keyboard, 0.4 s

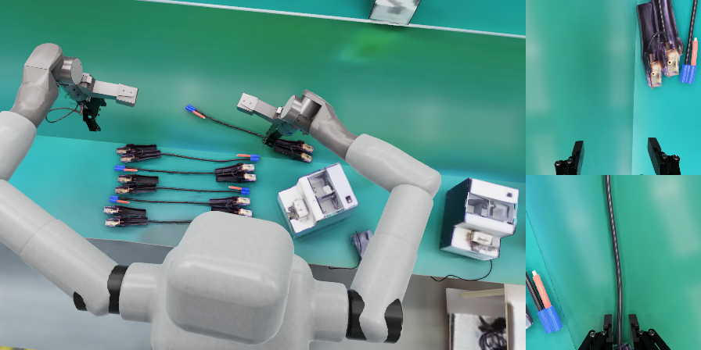R 30 1199 506, -30 94 15, 42 -1 91, 17. L -444 1107 529, 0 100 0, -9 0 -100, 69. Camera 1217, 1 95 31, 100 -1 0

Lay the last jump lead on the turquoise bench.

R> f2 w1 x17
